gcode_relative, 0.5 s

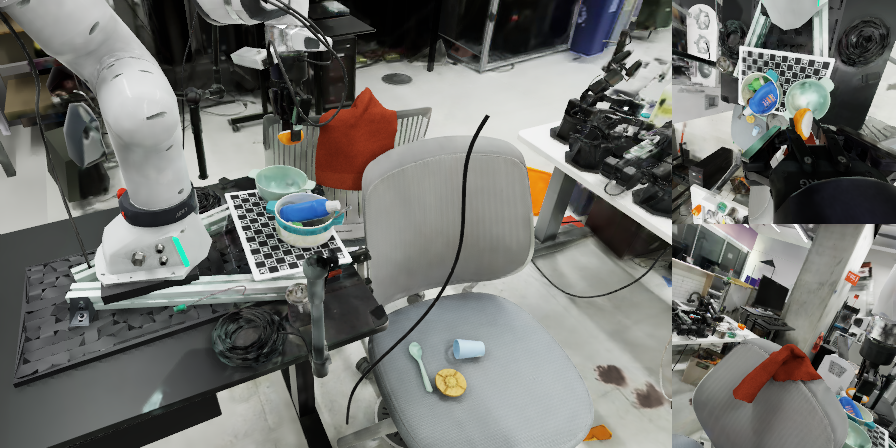R 283 112 344, -9 -24 -97, -22 95 -22, 35. Camera 46 -797 849, 27 73 -63, 94 -35 0

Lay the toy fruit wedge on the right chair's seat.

G91 G1 X77.7 Y-99.1 Z21.4 A-0.1 B-1.3 C-7.4 S0.0
